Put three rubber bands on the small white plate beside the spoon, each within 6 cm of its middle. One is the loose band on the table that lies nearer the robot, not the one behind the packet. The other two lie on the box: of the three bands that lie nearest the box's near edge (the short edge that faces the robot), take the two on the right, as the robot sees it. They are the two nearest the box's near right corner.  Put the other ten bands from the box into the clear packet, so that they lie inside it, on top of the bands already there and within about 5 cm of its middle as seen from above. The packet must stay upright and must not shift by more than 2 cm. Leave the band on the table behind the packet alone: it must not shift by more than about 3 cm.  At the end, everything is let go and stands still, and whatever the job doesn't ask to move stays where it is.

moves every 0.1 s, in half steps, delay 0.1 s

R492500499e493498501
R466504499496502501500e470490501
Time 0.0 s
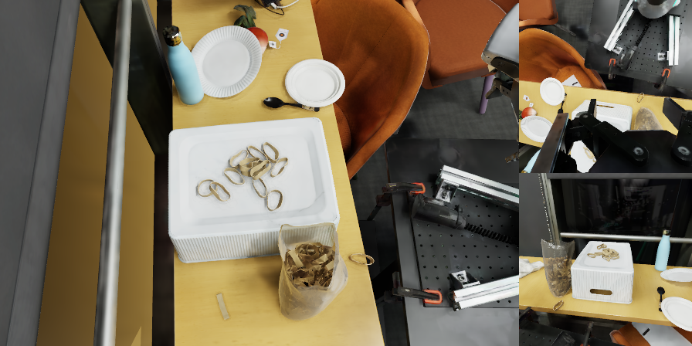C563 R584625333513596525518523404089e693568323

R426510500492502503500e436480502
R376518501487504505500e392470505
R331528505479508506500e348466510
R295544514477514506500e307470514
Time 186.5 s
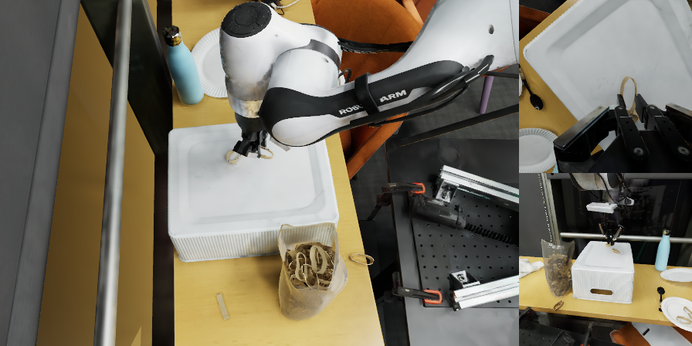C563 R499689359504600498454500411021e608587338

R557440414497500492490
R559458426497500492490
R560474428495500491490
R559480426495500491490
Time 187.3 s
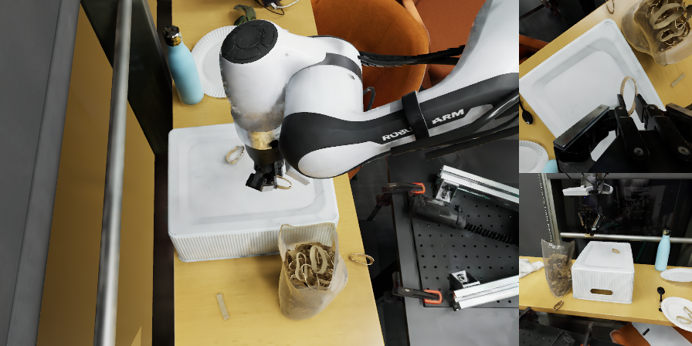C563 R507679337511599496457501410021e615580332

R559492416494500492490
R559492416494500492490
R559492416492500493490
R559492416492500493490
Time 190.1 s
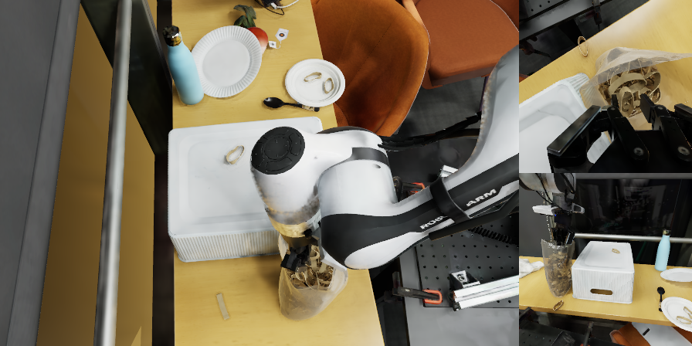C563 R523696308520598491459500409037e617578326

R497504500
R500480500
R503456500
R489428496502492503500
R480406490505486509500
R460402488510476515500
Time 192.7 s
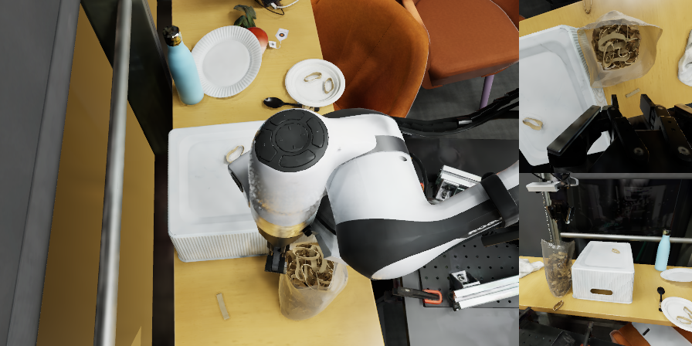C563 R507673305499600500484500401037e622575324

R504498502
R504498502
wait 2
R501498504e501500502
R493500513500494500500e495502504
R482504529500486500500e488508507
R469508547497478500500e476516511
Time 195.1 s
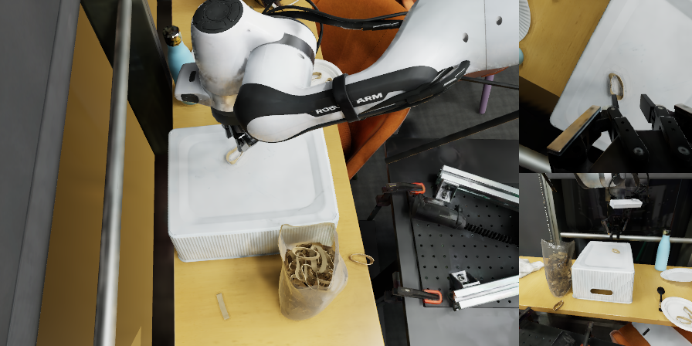C563 R487688366502600503562502422037e601595340

R481508502492490503500
R485506497492494503500
R488506494491494502500
R489506496491496502500
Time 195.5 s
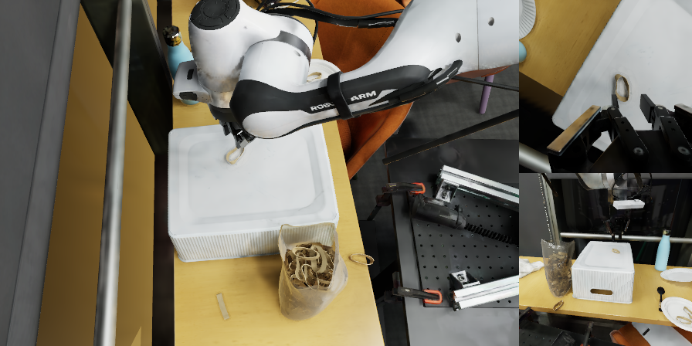C563 R486688368501600503564502424037e600597341

R489506496492496503500
R490506497492498503500
R493506498494498502500
R494504499
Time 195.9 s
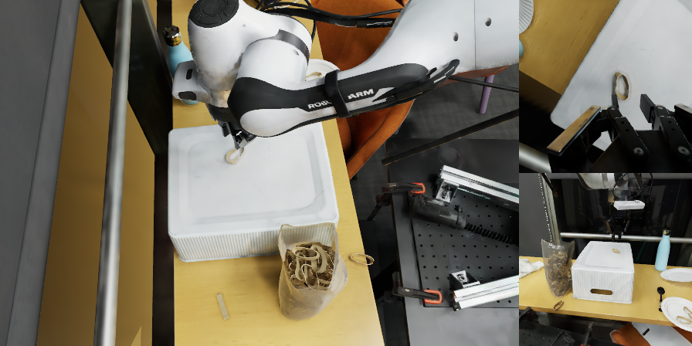C563 R485689368501600501566500425037e600598342

R496500498
hold
hold
hold
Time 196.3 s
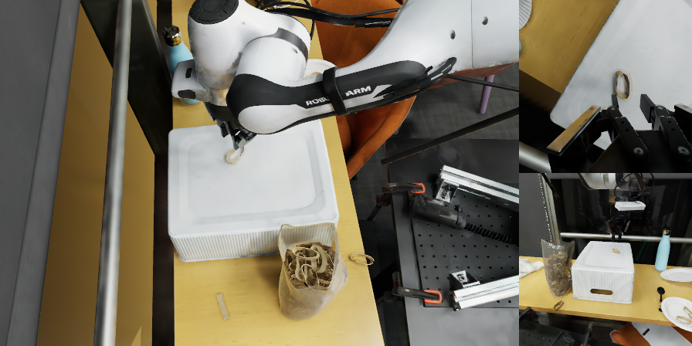C563 R485689367500600500566499425037e599598342

hold
hold
hold
R501520502500500500512
R501540502500500500512
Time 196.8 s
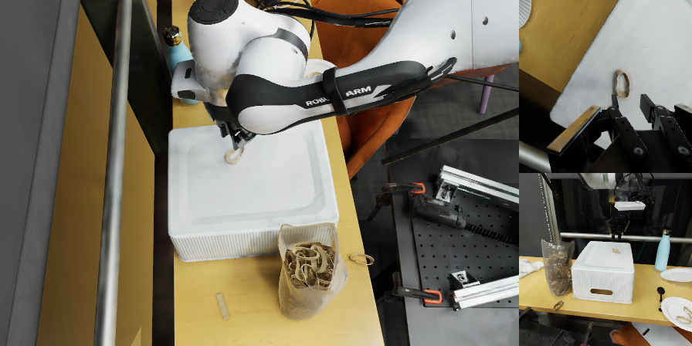C563 R485689367500600499566499425038e599599342

R500558500500500500510
R498570501
R500572500
R500566500
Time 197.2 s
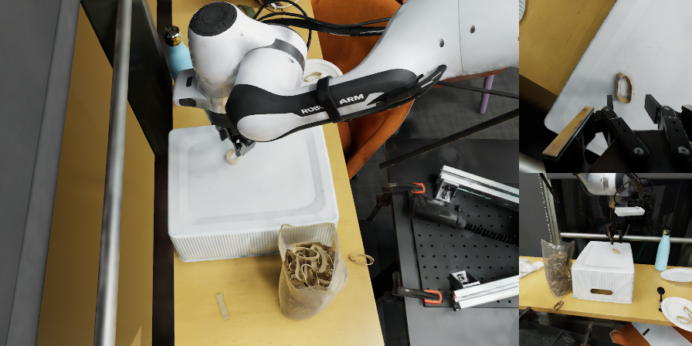C563 R485696367501600499566499425049e598601343

R502554499
R502544499
R503532500
R503524500
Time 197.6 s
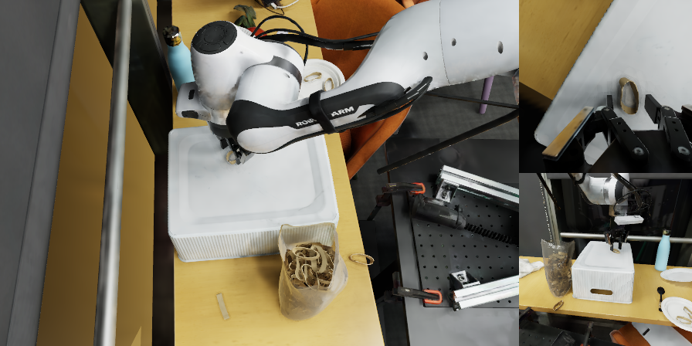C563 R484704367501600499566498425049e596604343

R503514500
R504508499
R506504498
R509500498
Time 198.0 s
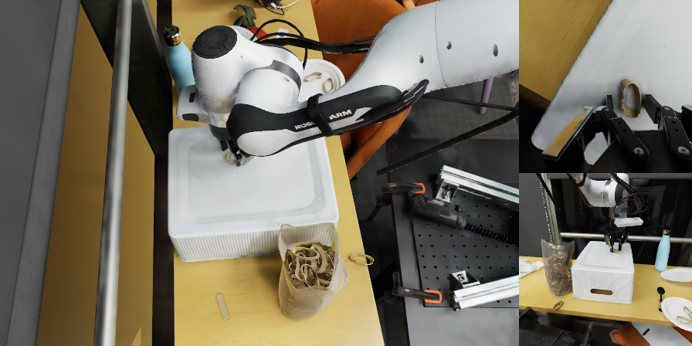C563 R484706367501600499566498425049e595605343

R509500498502500503460
R509500498501500502460
R510500497501500502460
R510500497501500502465
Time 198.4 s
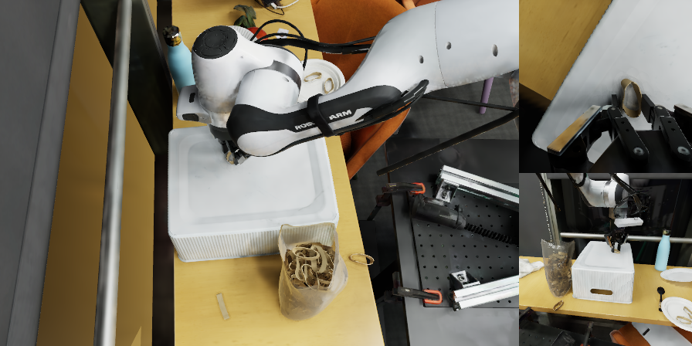C563 R484706367501600499566499425032e595605343

R510500497501500502474
R510500497501500502474
R510500497501500502474
R510500497
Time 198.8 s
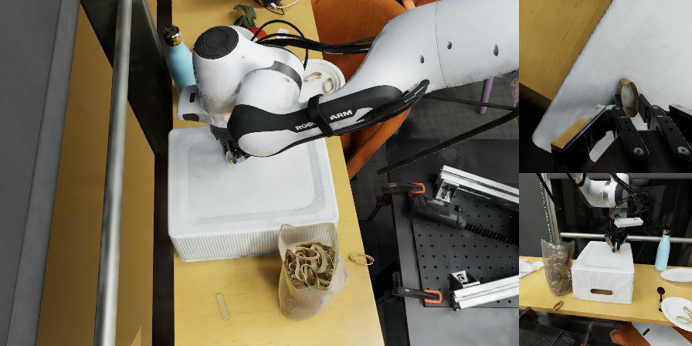C563 R484706367500600499566499425027e596604343

R512500499
R509500498
R507500499
R503484500
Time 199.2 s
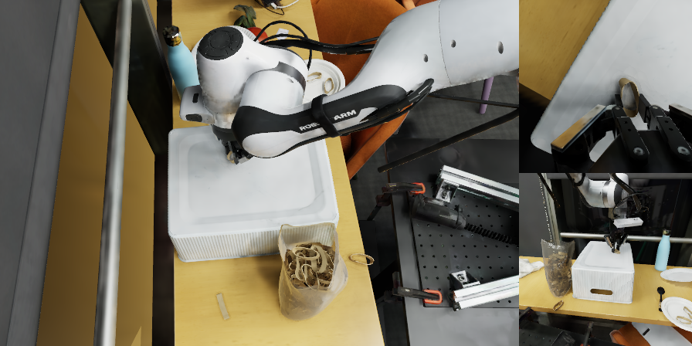C563 R485706367500600499566500425027e597603343

R500468500
R498442501
R498422501
R503434500
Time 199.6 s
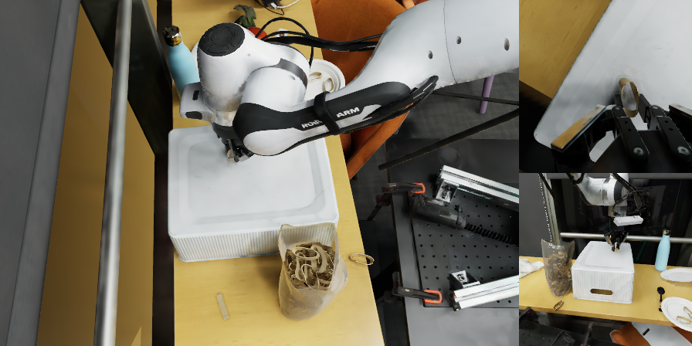C563 R485703367499600500566500425027e598601343

R503454500
R500476500
R500492500
hold
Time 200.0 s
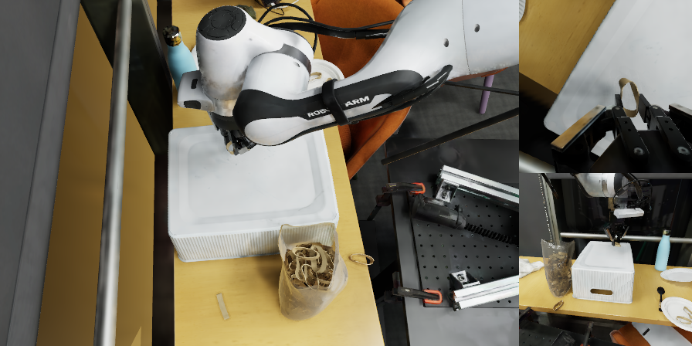C563 R485696367499600500566501425027e599598342

R496498501
R494496502
R491496502
R490498503
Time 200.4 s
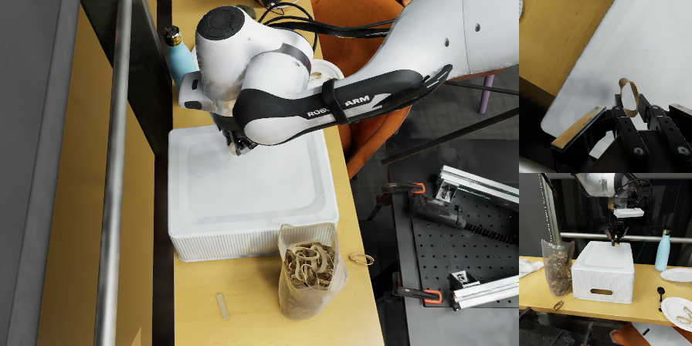C563 R486696367500600499566499425027e599598342

R491500502
R491504502
R494506502
R497506502
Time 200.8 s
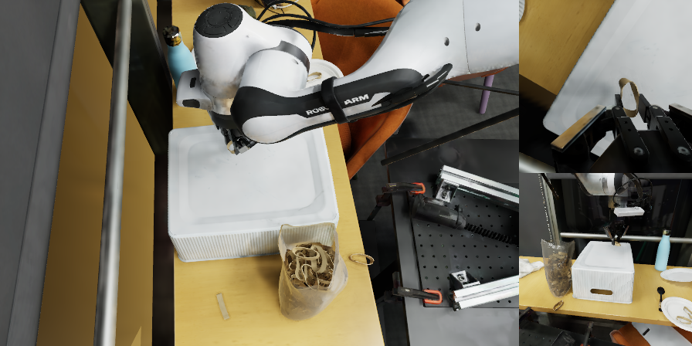C563 R485695367500600499566500425027e599599342

R498504501
hold
hold
hold
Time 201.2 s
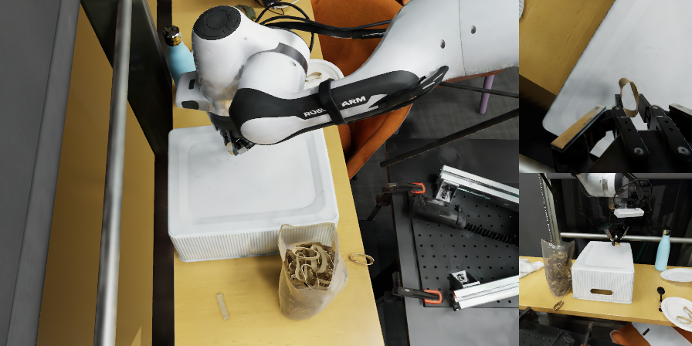C563 R485696367500600499566499425027e599599342

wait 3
R516480478499504498490
R529462452499508498490
R548436419498514497490
R567416394495518497490
R577416394493516495490
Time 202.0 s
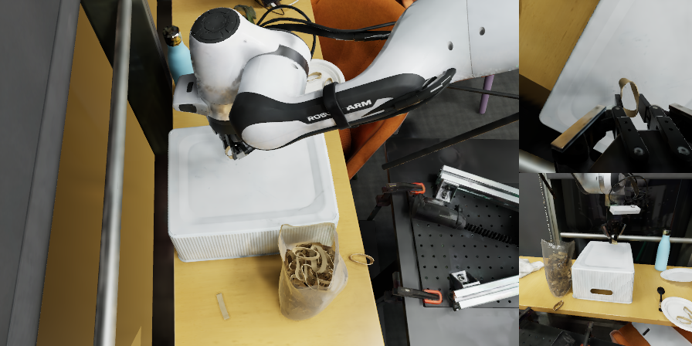C563 R485692361501600499563499422027e600597340

R580426404493514495490
R577446420492514496490
R574464429492514496490
R571478432492512496490
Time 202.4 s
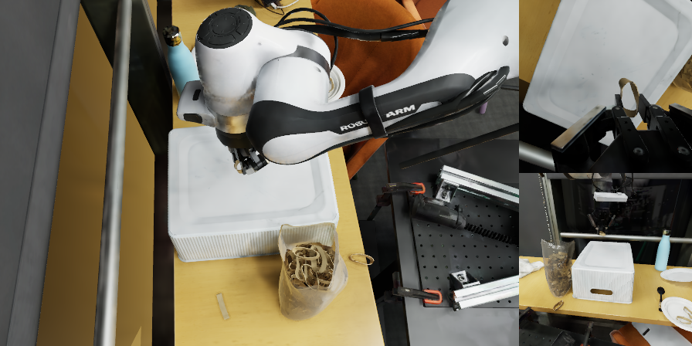C563 R492681347502600498558497418027e607588335

R569484429493512498490
R568490424493512498490
R566492423493512498490
R565494424494510499490
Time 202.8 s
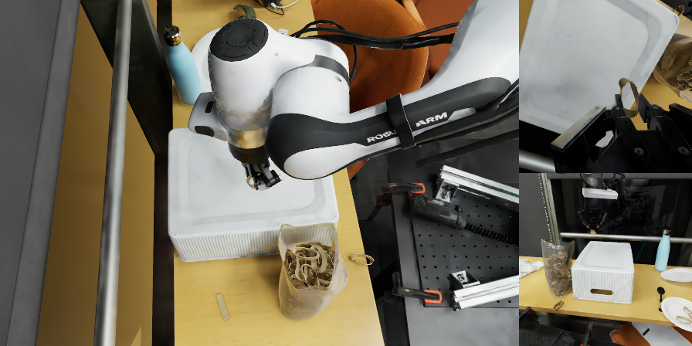C563 R498678337504600496553494415027e612583332

R562496426494510499490
R559498426494512502490
R557500427494512502490
R557500427495512504490
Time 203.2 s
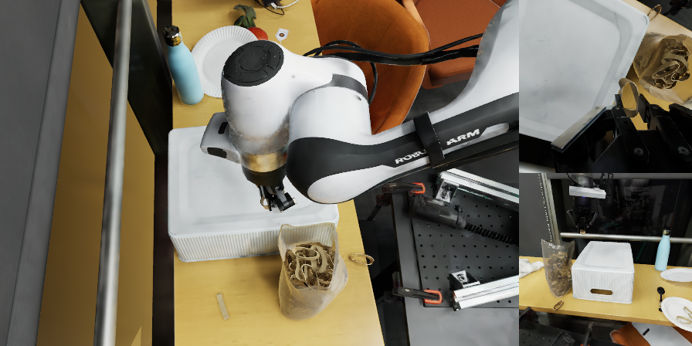C563 R505678327506600494549491413027e616579329

R557500427495512504490
R557500427494512505490
R557498427494512505490
R557500430494512505490
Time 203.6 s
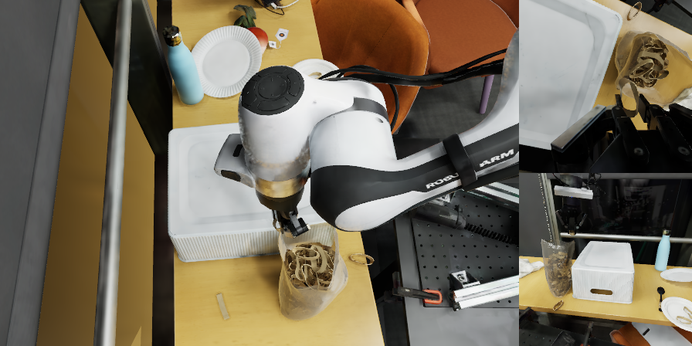C563 R510678316507599492545490411027e620576327

R557500430494512502490
R557508430494512502490
R555514431495512504490
R550534443494512505490
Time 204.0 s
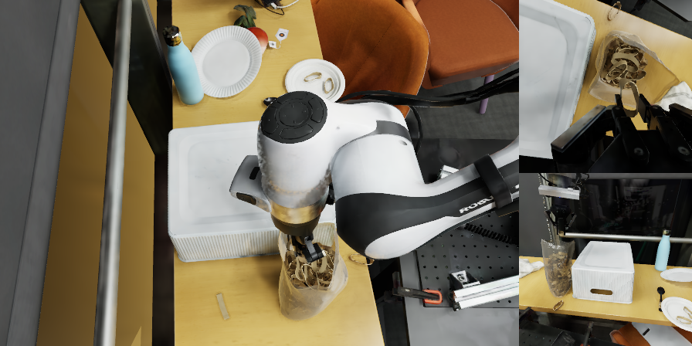C563 R516678305507599490540488409027e624574325

R547548456494512505490
R539564472495510504490
R533572484498506504490
R525566490498504504490
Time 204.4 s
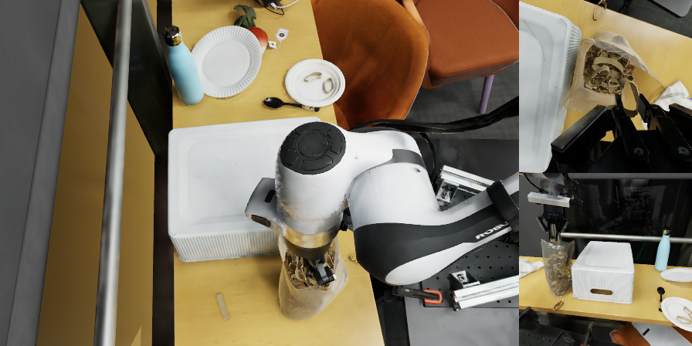C563 R521685299507599488536486408027e625573323

R517562492
R509542493
R507526492
R505514491
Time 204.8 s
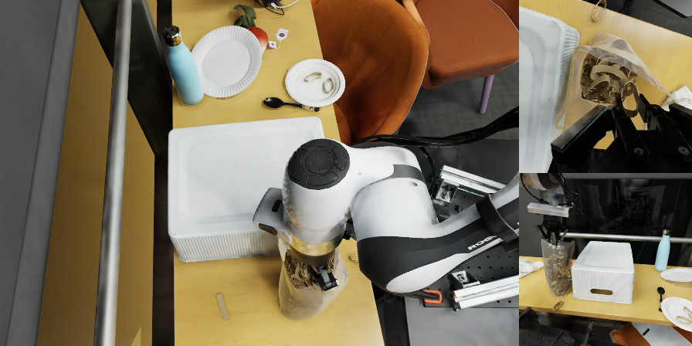C563 R523692299507599488536487408027e624574323

R505508491497502505490
R507506492497502505514
R507508492497502505506
R509506495497502502506
